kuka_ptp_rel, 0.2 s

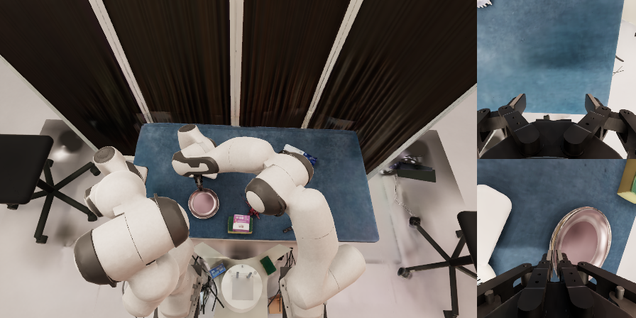R joints 29 42 17 -95 0 116 75, 398 195 48, -37 -9 -92, -89 -23 38, 5. L joints 58 -13 -29 -158 -12 146 85, 332 448 141, 0 0 -100, -100 1 0, 85. Camera -82 26 1231, 47 0 -88, 2 -100 1

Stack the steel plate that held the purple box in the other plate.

R: PTP_REL {A1 0.11, A2 0.61, A3 -0.16, A4 0.12, A5 -0.08, A6 0.49, A7 -0.06}
R: GRIP(0.0)
L: GRIP(85.0)
